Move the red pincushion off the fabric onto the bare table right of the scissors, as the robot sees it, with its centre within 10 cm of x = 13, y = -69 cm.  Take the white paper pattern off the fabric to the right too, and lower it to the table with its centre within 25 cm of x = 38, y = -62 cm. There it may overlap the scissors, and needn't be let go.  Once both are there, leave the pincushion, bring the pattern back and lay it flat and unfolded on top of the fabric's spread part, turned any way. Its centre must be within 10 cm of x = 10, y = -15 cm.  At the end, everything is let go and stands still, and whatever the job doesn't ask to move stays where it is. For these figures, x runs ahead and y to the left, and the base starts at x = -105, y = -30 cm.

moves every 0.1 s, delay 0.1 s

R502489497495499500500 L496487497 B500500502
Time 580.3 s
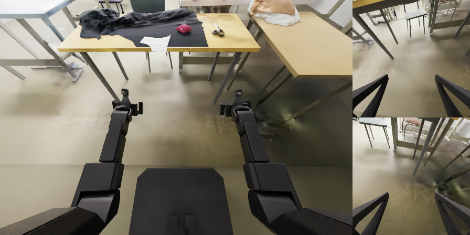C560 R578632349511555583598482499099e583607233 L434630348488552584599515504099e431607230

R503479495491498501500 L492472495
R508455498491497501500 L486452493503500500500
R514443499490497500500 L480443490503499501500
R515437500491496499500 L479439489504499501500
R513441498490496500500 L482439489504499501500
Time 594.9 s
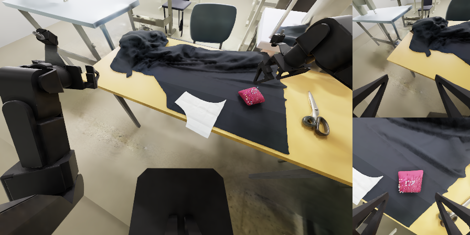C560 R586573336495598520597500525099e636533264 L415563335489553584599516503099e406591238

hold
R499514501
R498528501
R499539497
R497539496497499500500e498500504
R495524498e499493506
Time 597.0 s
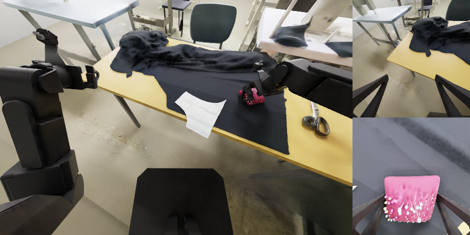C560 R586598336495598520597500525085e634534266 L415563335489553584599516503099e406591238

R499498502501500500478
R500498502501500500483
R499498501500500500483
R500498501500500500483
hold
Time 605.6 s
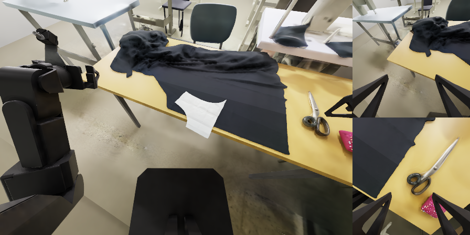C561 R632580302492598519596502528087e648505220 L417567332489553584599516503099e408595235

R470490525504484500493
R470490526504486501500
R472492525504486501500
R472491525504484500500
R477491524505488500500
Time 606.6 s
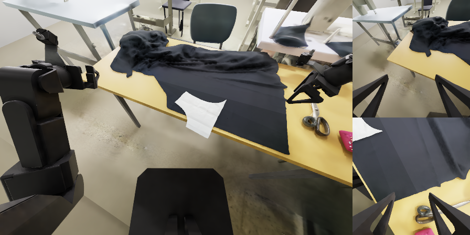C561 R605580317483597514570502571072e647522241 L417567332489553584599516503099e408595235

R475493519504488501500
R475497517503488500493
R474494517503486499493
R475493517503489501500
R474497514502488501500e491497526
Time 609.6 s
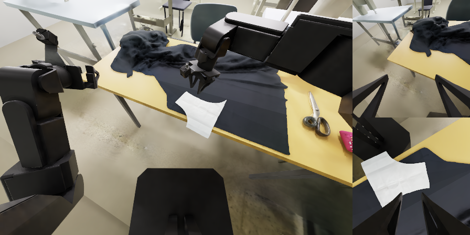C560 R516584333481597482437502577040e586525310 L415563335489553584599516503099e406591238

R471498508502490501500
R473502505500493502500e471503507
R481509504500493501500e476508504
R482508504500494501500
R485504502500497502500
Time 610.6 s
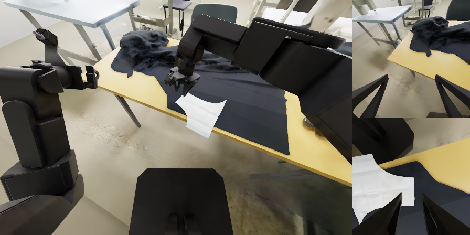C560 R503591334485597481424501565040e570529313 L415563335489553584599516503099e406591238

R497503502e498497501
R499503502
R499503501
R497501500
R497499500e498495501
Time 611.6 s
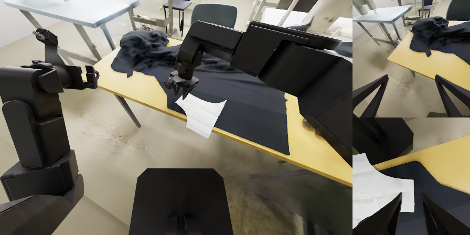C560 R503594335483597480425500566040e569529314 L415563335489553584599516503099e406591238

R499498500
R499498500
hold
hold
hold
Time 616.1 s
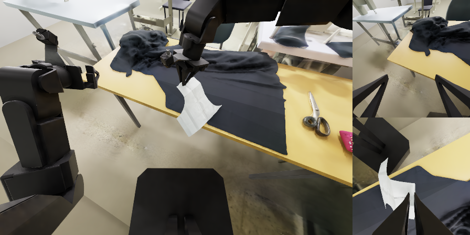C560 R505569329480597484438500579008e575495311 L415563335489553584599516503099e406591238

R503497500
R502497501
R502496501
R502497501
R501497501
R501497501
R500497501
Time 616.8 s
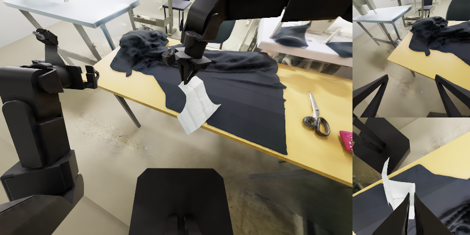C560 R506570329480597483439501579008e576493310 L415563335489553584599516503099e406591238

R500497501
hold
hold
hold
hold
R507495500500505501493
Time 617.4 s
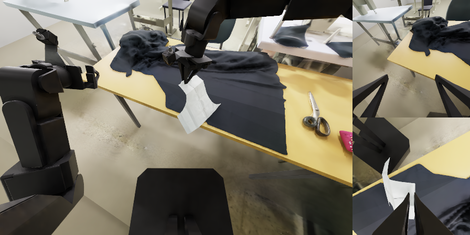C560 R506569329480597484439501579008e578491309 L415563335489553584599516503099e406591238

R515489501501511501493
R527484501501516500493
R532485500500518499493
R534485498499518499493
R532485498499518500493
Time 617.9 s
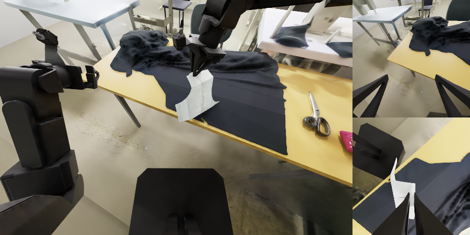C560 R517560330473596491464498593008e590485303 L415563335489553584599516503099e406591238

R532485498499518500493
R531485497499519500493e535496478
R532485498499519500493e535499477
R528483497499518502493
R527481501501518501493
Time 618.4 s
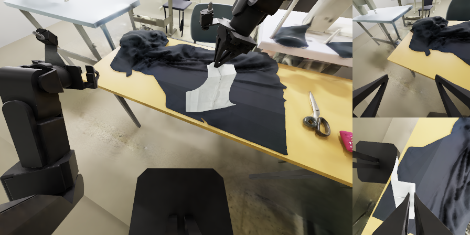C560 R532551331471596500500499600008e606481291 L415563335489553584599516503099e406591238

R528483501500518501493
R531490500499519500493e528504477
R533492501499519500493e527508477
R527489500499518502493
R528490502500519501493
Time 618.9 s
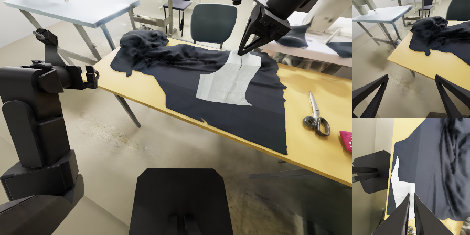C560 R548544333472595511535500594008e619480279 L415563335489553584599516503099e406591238

R529490503501519501493
R531494503499519501493
R532498503498519500493e516509482
R532498505499519500493e515509484
R530497506500519501493
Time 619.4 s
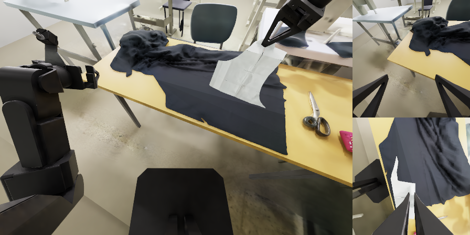C560 R564538336477595521565500576008e627481269 L415563335489553584599516503099e406591238

R531500506500519500493
R532500507500518500493
R534502507499519500493
R537505509499521500493
R538504510499521500493
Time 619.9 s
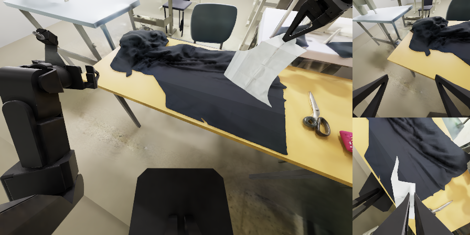C560 R578538338484595527587501550008e632483262 L415563335489553584599516503099e406591238

R540504512500521500493
R541504513500522500493
R541505512499522499493
R541504511499522499493e504509497
R541505509500522500493e505510497
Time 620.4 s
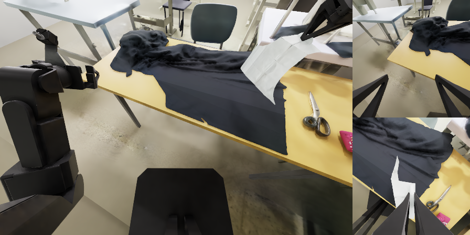C560 R596539343496595530599499516008e634485259 L415563335489553584599516503099e406591238

R539508507500522502493
R539511503499522500493
R538513501499521500493
R538517496498521500493
R540520493498522500493
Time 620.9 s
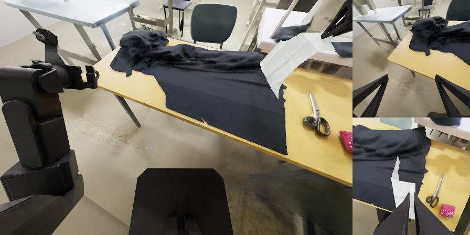C560 R612540344505595532598502481008e636488256 L415563335489553584599516503099e406591238

R539522489498521500493
R538523485497521500493
R528519489497514500493
R526518489497510499493
R532519487498511499493
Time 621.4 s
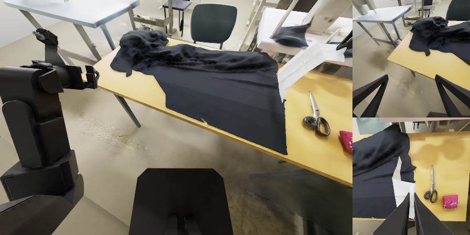C560 R625545339512595530590502456008e639491252 L415563335489553584599516503099e406591238

R540523483498513500493e509518486
R531519487497510500493e507515491
R527516489498506501493
R530512490500503500493
R539516484500505500493
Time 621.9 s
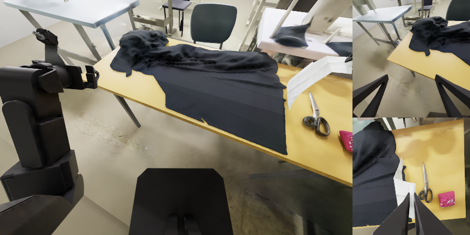C560 R637552333515595527585501448008e642496247 L415563335489553584599516503099e406591238

R533516487499505500493
R529519488498504500493
R531522488
R538527481498503500493
R532523483497504500493
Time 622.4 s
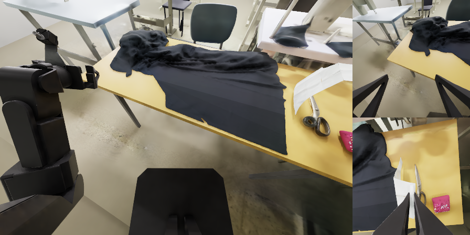C560 R650558328515594529585503447008e644499240 L415563335489553584599516503099e406591238

R530524484497504499493
R529526487497502499493
R535533481496503500493
R531527482497504500493
R529527483497505499493
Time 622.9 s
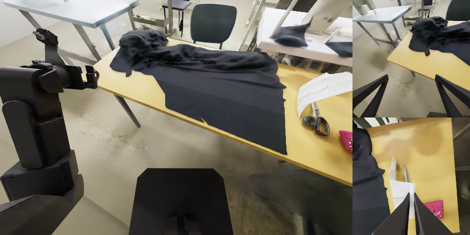C561 R663570320516595528584502446008e647506233 L417567332489553584599516503099e408595235

R528530485498503500493
R531536481496503500493
R529528481496504499493
R525530484496504499493
R521534488498502499493
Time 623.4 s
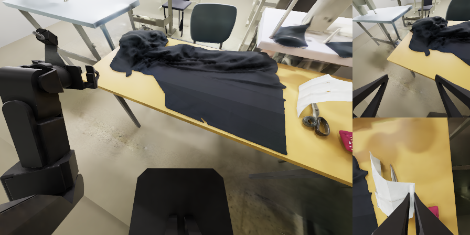C561 R672580317515594530584504446008e647507232 L417567332489553584599516503099e408595235

R522538485496502499493
R519532487496502499493
R515518492497502498493
R509516496497501499493e499507509
R506517500e499507510
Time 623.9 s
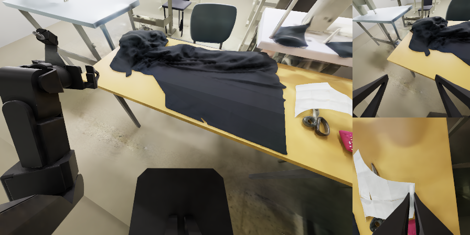C561 R678592311515595527583503444008e647509234 L417567332489553584599516503099e408595235

R506517500
R505512503
R503511504
R503512503
R504512502
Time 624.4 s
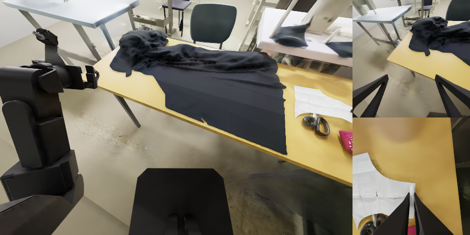C561 R680596311516595528582503443008e647510236 L417567332489553584599516503099e408595235

R504513501
R504512500
R503511499497500499493
R502509500497500499493
R501508500
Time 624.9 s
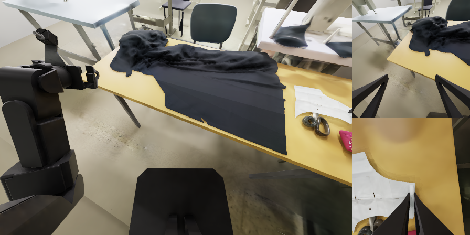C561 R681598311516595528582503443008e647511237 L417567332489553584599516503099e408595235

R501508500
R501508500
R501508500
R500505500
R501503500
R501502499
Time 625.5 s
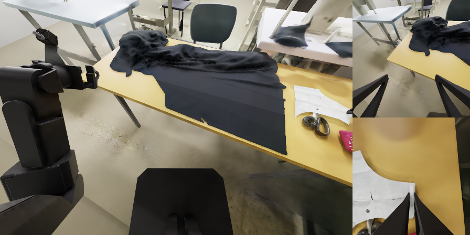C561 R681599311517595526582501443008e647511239 L417567332489553584599516503099e408595235

hold
hold
hold
R495484503499497500493
R492468506499494500493
R486447515502491502493
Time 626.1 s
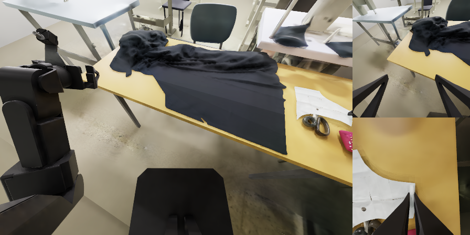C561 R680597311517596521585497447008e647510238 L417567332489553584599516503099e408595235

R481437515503488503493
R479438511504486502493
R474444508504483502493
R469454506504481502493
R469459504504481501493
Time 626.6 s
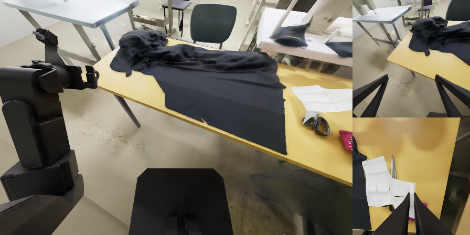C561 R669572316507597522596499472008e648508230 L417567332489553584599516503099e408595235

R469465500503480501493
R469467500504480501493
R470470500504481500493
R470472499504481500493
R469473498504481500493
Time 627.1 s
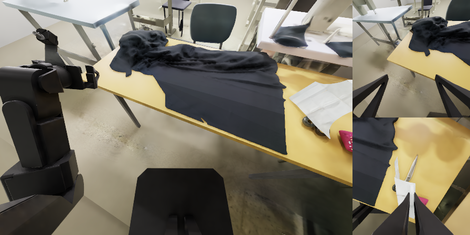C561 R653561316498597522600500508008e648507226 L417567332489553584599516503099e408595235

R469472498504481501493
R467474497504480501493
R467475498504481500493
R464477497504480500493
R462477498504479501493
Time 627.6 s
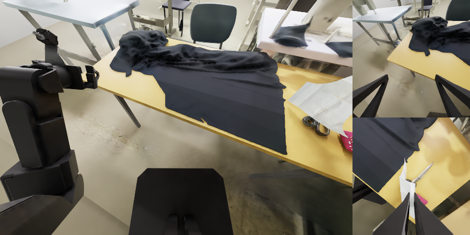C561 R639552314490597521591501541008e648507226 L417567332489553584599516503099e408595235

R461479497503480501493
R460479499504479499493
R471483501504486499493
R471485500504487500493
R465486496503483500493
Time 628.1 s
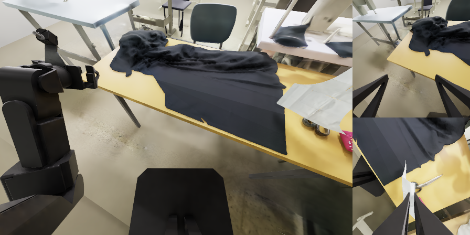C561 R625548312483597518578502563008e648506228 L417567332489553584599516503099e408595235

R470486498503486499493
R468486499504485500493
R465487496503483500493
R470489496503486499493
R467490496504485500493
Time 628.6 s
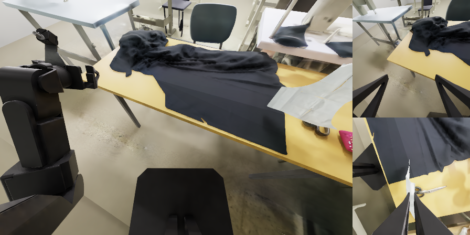C561 R611546310479597513560502580008e647505232 L417567332489553584599516503099e408595235

R464490494504483500493
R466491494503485500493
R464492494503485500493
R463494492503484500493
R465495492502484500493
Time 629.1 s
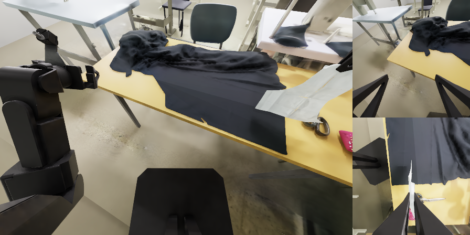C561 R596545308476597509540502591008e646503238 L417567332489553584599516503099e408595235

R464496492502484500493
R463497492502484500493
R465498491502485500493
R464500493502483500493
R463501494502482500493e488484525
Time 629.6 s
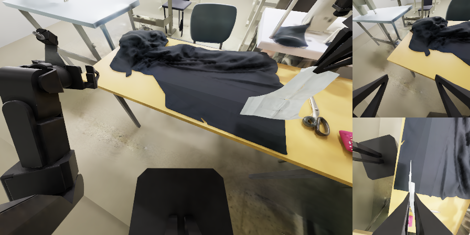C561 R581545306474596504517501598008e643499248 L417567332489553584599516503099e408595235

R470501495501486499493e488482521
R474503499501485497493
R469505504502482500493
R476504504501487499493
R482507513500489499493
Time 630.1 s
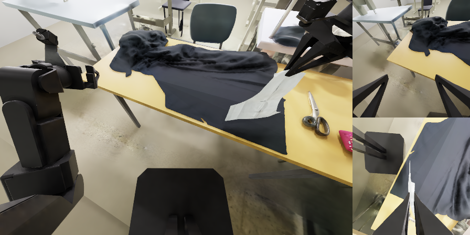C561 R565548305475597496489501599008e636494261 L417567332489553584599516504099e408595235

R482507522501486501493e478492533
R483507522501489500493e478491530
R487508524501493499493
R488509528501492500493
R483513534500491500493
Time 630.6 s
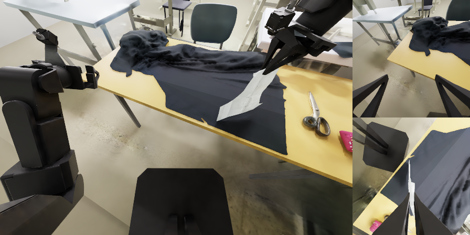C560 R557549317476597491470501595008e625489277 L415563335489553584599516503099e406591238

R486505525502495501493
R487503525502499502493
R486505528502498501493
R480510534501498501493
R485505525
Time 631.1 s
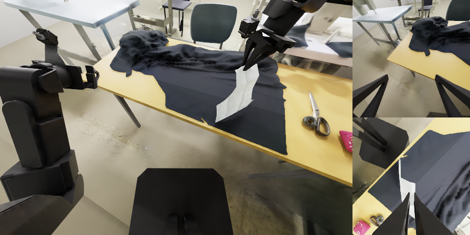C561 R550559327477597489461501592008e616497288 L417567332489553584599516503099e408595235

R488506525
R488510528
R481515531
R486509522
R489510522
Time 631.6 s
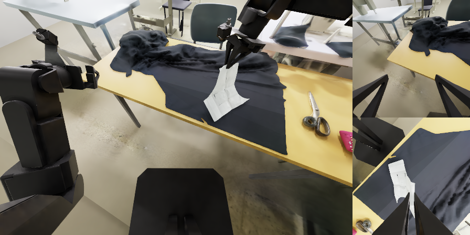C561 R543565338477597489461501592008e606504298 L417567332489553584599516503099e408595235

R490515524
R484523526
R487514518
R489513518
R492518521
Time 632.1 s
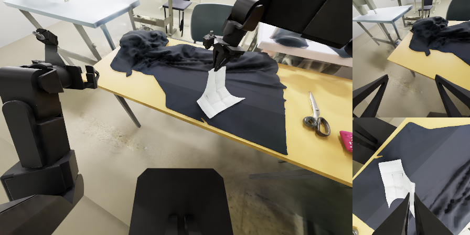C560 R537571350478597490461500592008e595510306 L415563335489553584599516503099e406591238

R486527521
R488519514
R491516513500502502493e485516505
R495520516e486518504
R492523514500502502493
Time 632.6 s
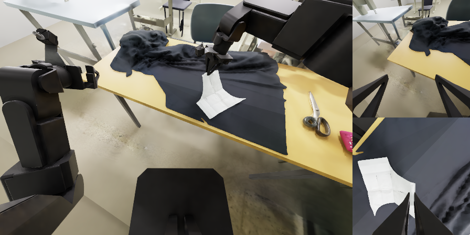C560 R534584357479597491461500592008e587520310 L415563335489553584599516503099e406591238

R489522509499502503493
R493508506499502504493
R495504506500502504493
R498506507e495497502
R494509504499501503493e493494503
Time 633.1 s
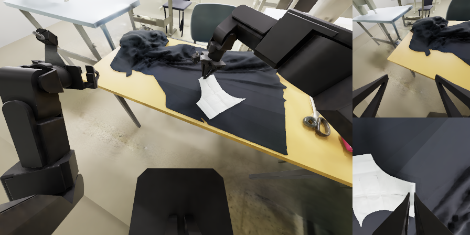C560 R529592360472596490463499593008e582528311 L415563335489553584599516503099e406591238

R503508504501499496493
R497498507
R498499507
R499500507e494486503
R499501506e493484504
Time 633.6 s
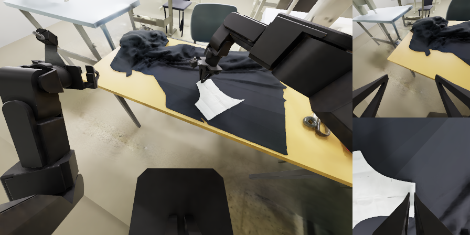C560 R528597360473596489463500593008e579528312 L415563335489553584599516503099e406591238

R506500506502499497493
R503497507
R502496505
R502496505
R501496504
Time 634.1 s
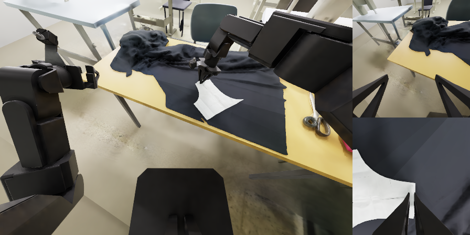C560 R529598360475596489462501592008e577525312 L415563335489553584599516503099e406591238

R502496504
R502496505
R502496504
R502497503
R500498502
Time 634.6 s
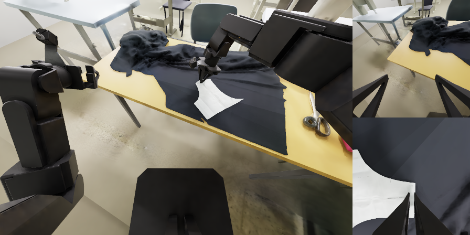C560 R529598361476596490462500592008e577525313 L415563335489553584599516503099e406591238

R500498501
hold
hold
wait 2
R500500500500500500523
R500500500500500500523
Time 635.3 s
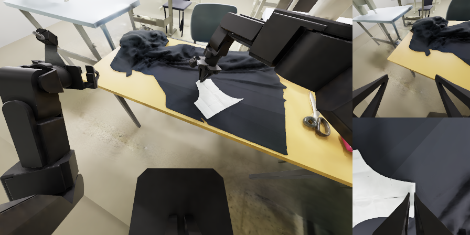C560 R530597362476597490462500592011e577525313 L415563335489553584599516503099e406591238

R500500500500500500519
hold
hold
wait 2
R501484500
R500468500
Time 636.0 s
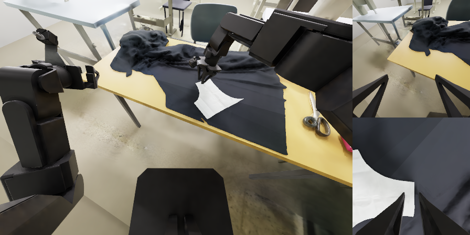C560 R529596361477597489462501592030e580522312 L415563335489553584599516503099e406591238

R511457496502507500500
R522455488501514500500
R549471478501514493500e556456479
R541476471499515497500
R528480467499510496500
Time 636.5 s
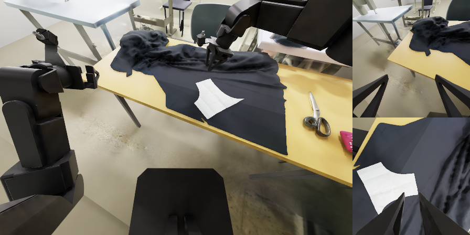C560 R538574358473596498488499599030e593508307 L415563335489553584599516503099e406591238

R519482469499508498500
R510493478499504500500
R505501487
R501505492
R501505494
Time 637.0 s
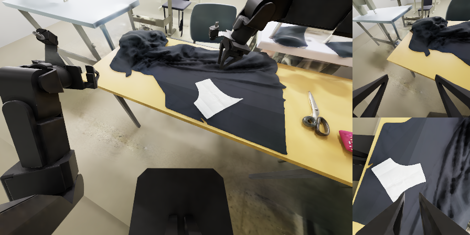C561 R544572349473596501496498600030e606505298 L417567332489553584599516503099e408595235

R501505494
R501505494
R502505495
R503503497
R503503499
